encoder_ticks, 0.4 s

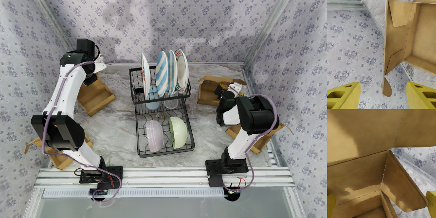R joints -2 101 23 65 30 10, 393 -399 109, 83 -52 -18, -54 -84 -7, 91. L joints -6 97 99 -61 -29 51, 410 357 264, 47 46 -75, -55 -51 -66, 45. Camera -141 9 852, 50 -3 -86, -6 -100 -1
2026,3193,2313,2791,2389,2167,91,1985,3150,3175,1350,1718,2627,45

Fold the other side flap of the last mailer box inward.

2022,3183,2310,2791,2380,2168,92,1985,3150,3175,1350,1718,2627,45
